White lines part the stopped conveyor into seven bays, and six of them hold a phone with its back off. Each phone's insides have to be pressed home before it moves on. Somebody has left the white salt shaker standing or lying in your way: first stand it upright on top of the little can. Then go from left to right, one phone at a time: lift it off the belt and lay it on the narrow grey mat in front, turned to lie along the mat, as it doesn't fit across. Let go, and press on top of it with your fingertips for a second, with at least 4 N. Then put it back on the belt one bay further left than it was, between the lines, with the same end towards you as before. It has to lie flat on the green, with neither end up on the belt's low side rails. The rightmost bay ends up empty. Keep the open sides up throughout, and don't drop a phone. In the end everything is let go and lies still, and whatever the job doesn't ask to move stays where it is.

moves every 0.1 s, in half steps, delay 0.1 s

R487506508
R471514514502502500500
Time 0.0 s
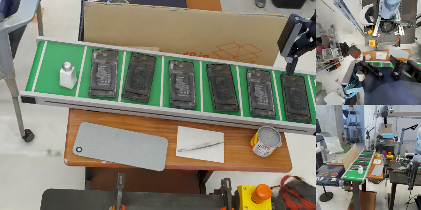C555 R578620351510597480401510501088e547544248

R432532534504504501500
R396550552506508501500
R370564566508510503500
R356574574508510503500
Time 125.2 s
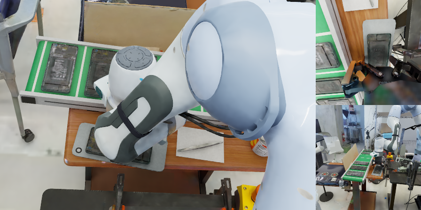C555 R503724367500600500486500401087e538567311

R500498498500500500477
R500498498500500500486
R500496498500500500488
R500496498500500500488
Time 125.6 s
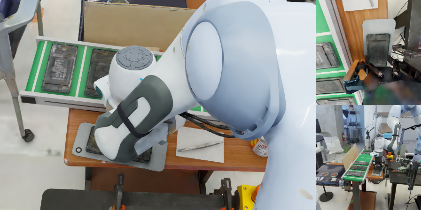C555 R503724367500600500486500401075e538566310

R500480498500500500488
R500464498
R502422500
R506382501498504500490
R530378515498520500490
R552390527496534497490
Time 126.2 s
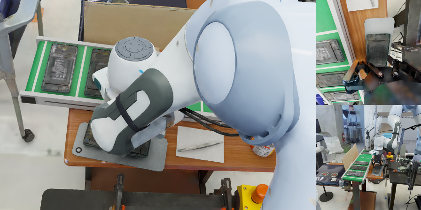C555 R501715371498600501482501402075e540563306

R576426547496554497490
R586458560494570497490
R587482577494582499490
R585492587494588501490
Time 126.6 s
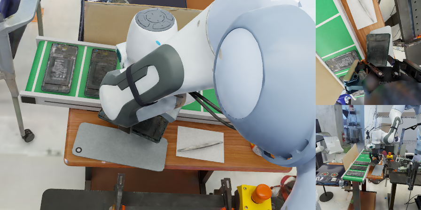C555 R514705380500600503452502412075e542559302

R580500594493590503490
R575504599493590503490
R573508601493590503490
R570508604493592503490
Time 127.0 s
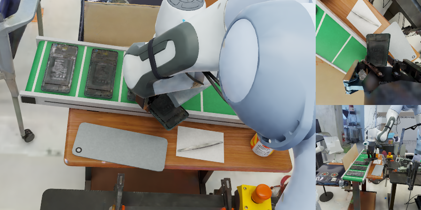C555 R526704392501600503422502438075e544562305

R568508604493592503490
R566508606493590503490
R554512592493578503490
R542516580493564505490
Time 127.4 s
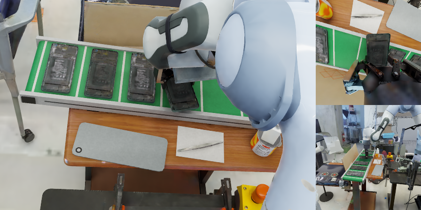C555 R538705407501600503402502480075e546568312

R520532552493542505490
R505544531493526505490
R494548513493514503490
R489544504493506503490
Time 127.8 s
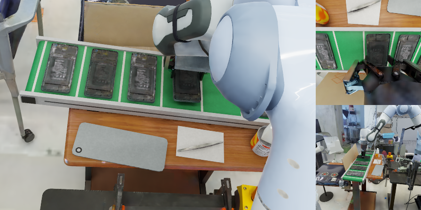C555 R544709415501600503400501501075e546574317

R489534504495504503490
R493524507
R495516507
R495512505
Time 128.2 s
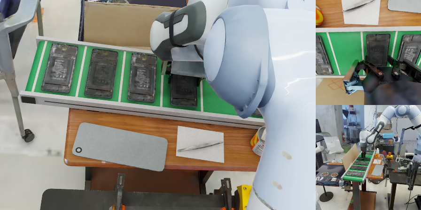C555 R543714414501600501400501503075e546577320

R495508503
R493506503
R493504505
R493502505
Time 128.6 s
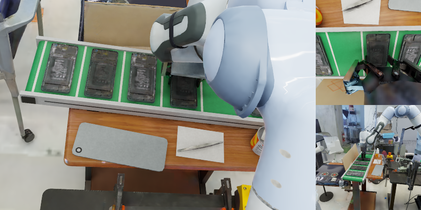C555 R543715414501600500400501503075e546578321

R493502505
R495502503
R497502504
hold
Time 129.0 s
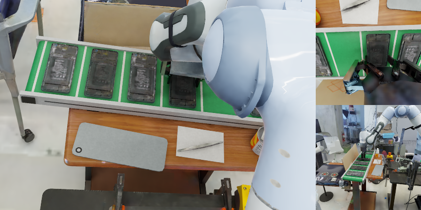C555 R543715415500600501400500504075e546578321

hold
hold
hold
hold
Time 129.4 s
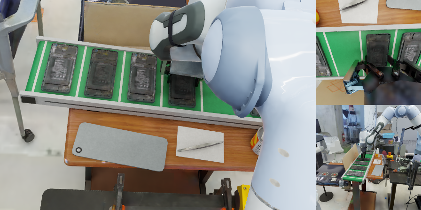C555 R542715415500600501400500504075e546578321

R500500498498498500514
R500500498498498500513
R501500496498500500513
R501500496498500500505
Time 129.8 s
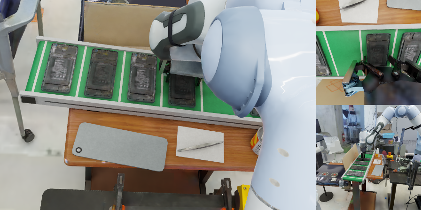C555 R542715415500600501400500504086e546578321

R501484494
R501470494
R515448494
R528430492
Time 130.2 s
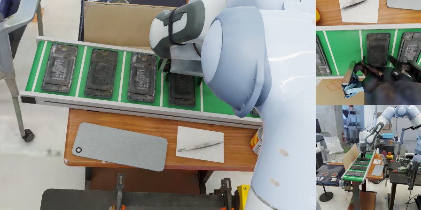C555 R543714416500600500400500503088e546578321

R571436487
R608450483
R645470479
R666484476
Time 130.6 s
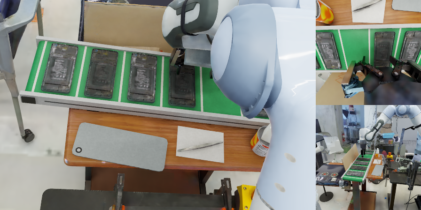C555 R553707417501600501400501503088e549575319

R672490475
R668490478
R656492485
R645494491500502502500
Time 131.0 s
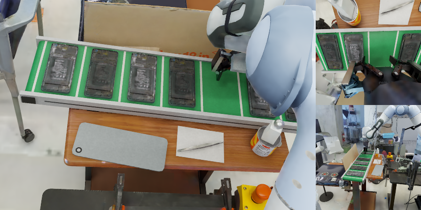C555 R583706413501600500400501504088e559575317

R610500497
R579504501
R538504504
R511504506
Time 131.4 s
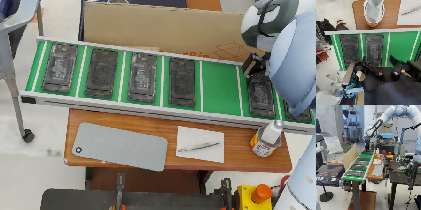C555 R598705412501600500400501505088e565577316

R499502506
R495500503
R496500501
R496500501
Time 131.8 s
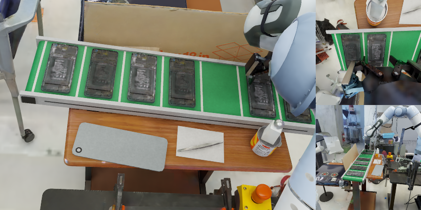C555 R600706413501600500400501504088e566578317

hold
hold
hold
hold
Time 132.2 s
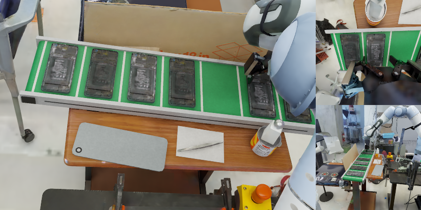C555 R599706413501600500400501504088e566578317

hold
hold
hold
hold
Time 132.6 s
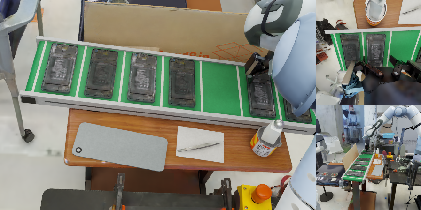C555 R599706413500600500400500505088e566578317

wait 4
R502512498
R505526497
R505536497
R504544499
R505540505
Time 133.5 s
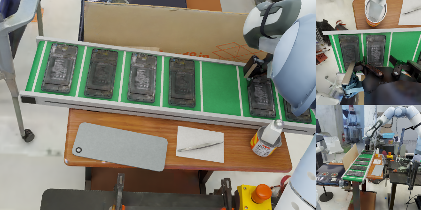C555 R599709412499600499400499505088e567579318

R507536509
R506528511
R506522511
R506514511
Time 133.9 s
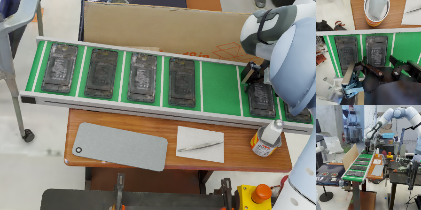C555 R599714411499600498400499505088e567582319

R506508511
R506502511
R507502509
R507502507
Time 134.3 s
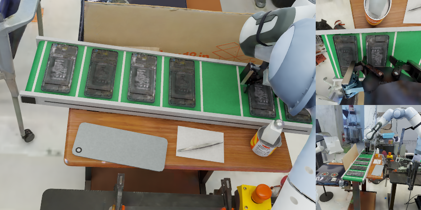C555 R599715412499600499400499505088e567583320

R504502503
hold
hold
hold
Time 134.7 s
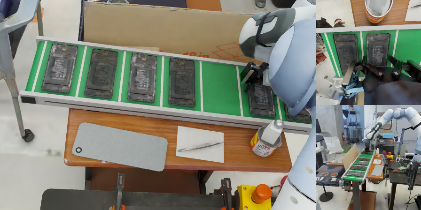C555 R599715413500600500400500505088e568583320

R501500496
R501500496
R501500496
R501500496
R501500496
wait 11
R500496500500500500474
R500496500500500500474
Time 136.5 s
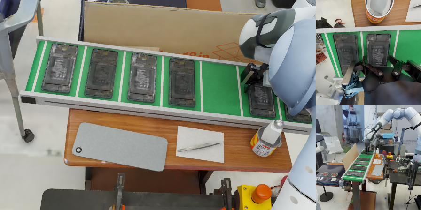C555 R600716413500600500400500504087e568583320

R500496500500500500478
R500496498500500500487
R500498498500500500488
R500496500500500500488
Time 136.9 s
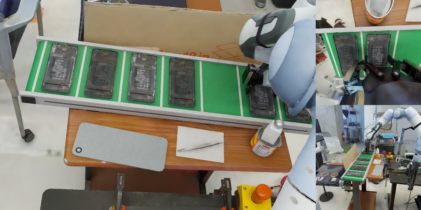C555 R600715412500600500400500504075e568583320

R500478500
R500462500
R481444493500492500490
R460430481498484502490
R411444459498464502490
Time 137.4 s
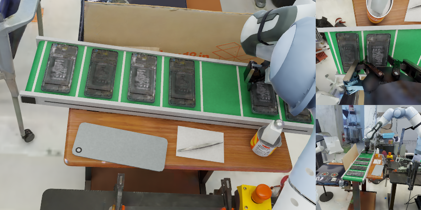C555 R600711413501600502400501503075e567580319

R370462441496450501490
R338478423496436501490
R325488415498430502490
R324490411500428502490
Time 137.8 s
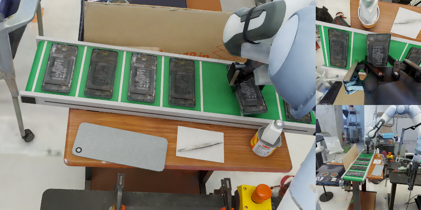C555 R582707407500600500403500478075e562572314

R330488410500426500490
R338486409500426500490
R342484410502426500490
R344484410502426500490
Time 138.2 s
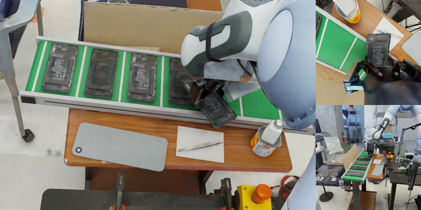C555 R552707394499600499421499439075e554564307

R344484412502426500490
R346484412502426500490
R346484414504426501490
R349494417504428499490
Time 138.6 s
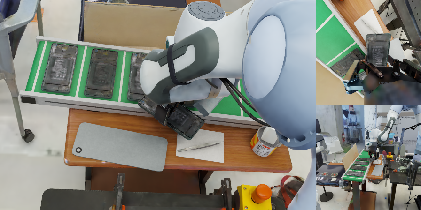C555 R530707382499600498446498416075e548560303

R353502418504430499490
R381530434502442500490
R405556450502452500490
R447566477502470502490
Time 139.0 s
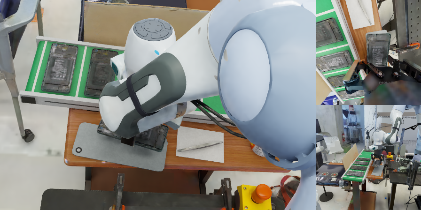C555 R507710367501600499481499402075e542558301

R474574498502484502490
R490566513
R495556519
R492542523
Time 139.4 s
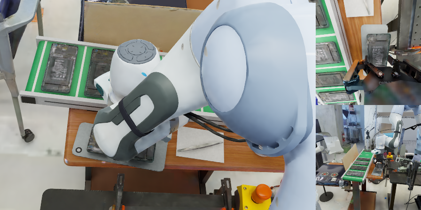C555 R505718364501600499489499401075e539561305

R488532526
R486524524
R487520520502506500490
R489516520502506500490
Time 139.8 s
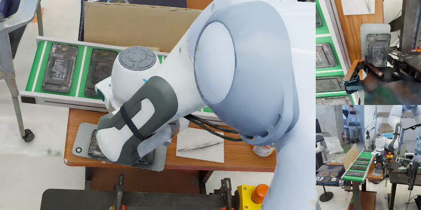C555 R505722364500600499489499401075e539564308

R489512520
R488510522
R490508523
R490508523
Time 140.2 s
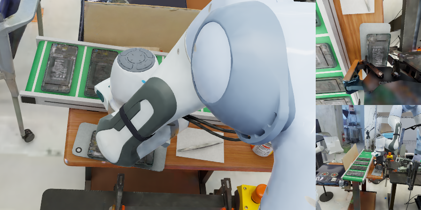C555 R505723364501600499489499401075e538565309

R491508519
R492508511
R495506505
hold
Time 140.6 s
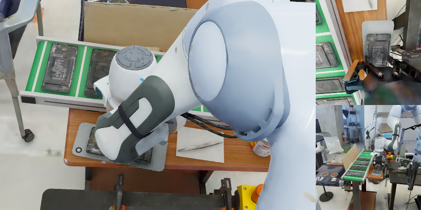C555 R503724367500600500487500401075e538566310

hold
R502496498
R502496498
R502496498
R502496498
R502496498
R502496498
R502496498
R502496498
R502496498
R502496498
R502496498
R502496498
R502496498
R502496498
R503498496
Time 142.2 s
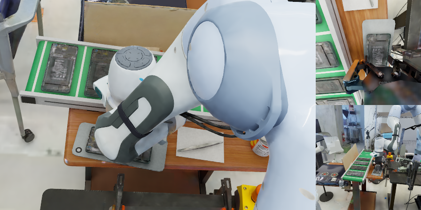C555 R503724367500600500487500401075e538566311

R503498496
R503500496
hold
hold
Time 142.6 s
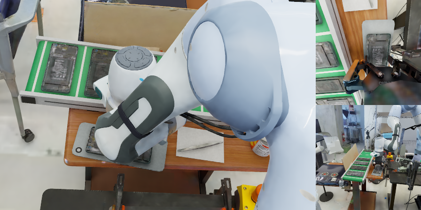C555 R503724367500600500487500401075e538566310

hold
hold
R500500500500500502514
R500500500500500502513
R500496500500500502513
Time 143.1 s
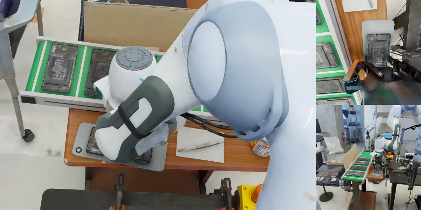C555 R504724367500600500487500401079e538566310

R498492498500498502505
R497474493
R496456489
R498464489
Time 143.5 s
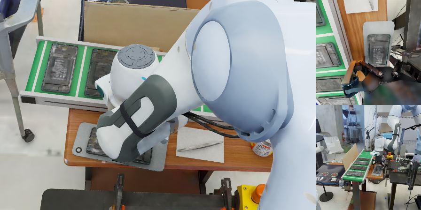C555 R504722367500600501487501401088e539565309

R500476490
R500494490
R497508491
R497512493494500499500
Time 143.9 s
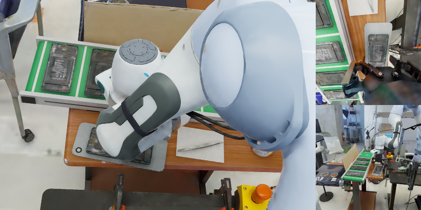C555 R504718367499600502488502401088e540562306

R497512493494500499500
R497512493
R497512493
R497512493
R495510495
R492510499
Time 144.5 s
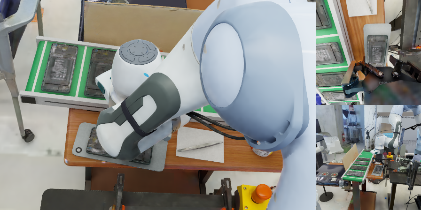C555 R504718367500600501488501401088e540562306

R492508501
R493506505
R495504507
R497500506
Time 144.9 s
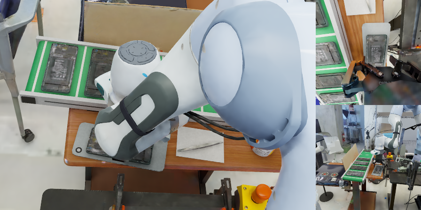C555 R504719366500600500488500401088e540563307

R497500504
hold
hold
hold
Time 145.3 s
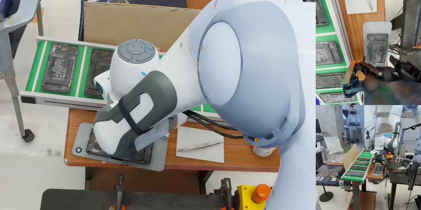C555 R503719367500600500488500401088e540563307

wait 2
R502498498500502500460
R502502498500502500460
R502502498500502500460
R502502498500500500460
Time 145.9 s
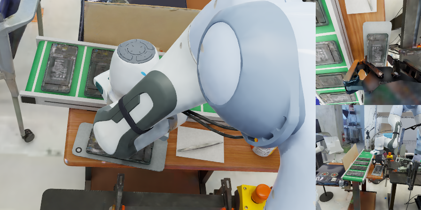C555 R503719367499600500487500401071e540563307

R502502498500500500460
R502502498500500500460
R502502498500500500460
R502502498500500500463
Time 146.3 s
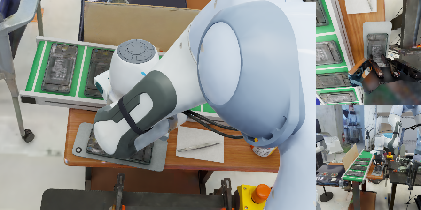C555 R503719367499600500487500401033e540563307

R502502498500500500472
R502500498500500500481
R502500498500500500491
hold
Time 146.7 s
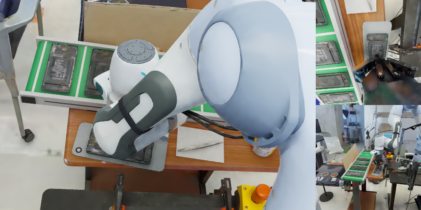C555 R503719366499600499487499401000e540563307

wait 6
R504520490
R506522487
R504524486
R502522488
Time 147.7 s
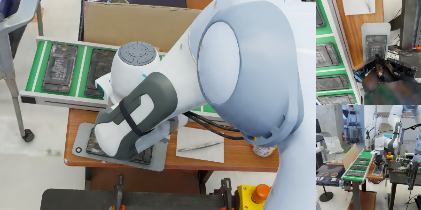C555 R504720365500600499487499401000e540564308

R503522484
R503522482
R503524482
R503524482
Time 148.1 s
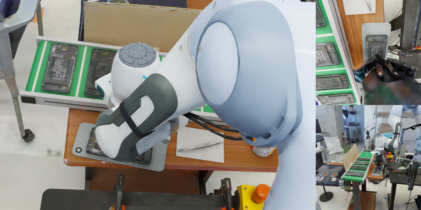C555 R504720365500600500488500401000e539563307

R503524482
R503524482
R503524482
R503524482
R503524482
R503524482
R503524482
R503526482
R503526482
R503526482
R500500500500500500500
hold
R500498500
R500496498
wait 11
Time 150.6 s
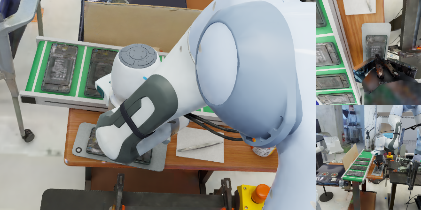C555 R504720365500600500488500401000e539563307

hold
hold
hold
hold
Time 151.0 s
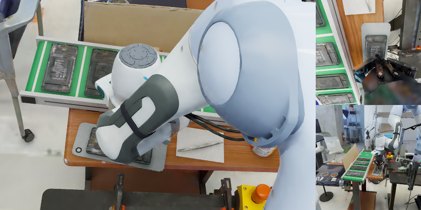C555 R504720365499600500488500401000e540563307

R502488502500500498540
R502478502500500500540
R499480506500500500540
R499488508500502500540
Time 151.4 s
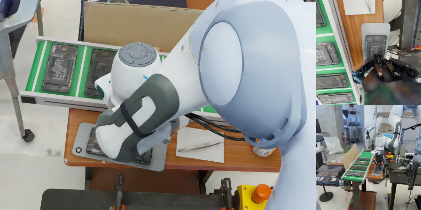C555 R504719365500600500489500401016e540563307

R499498508500502498540
R497506508500502500540
R495512507500502500540
R494516509500502500540
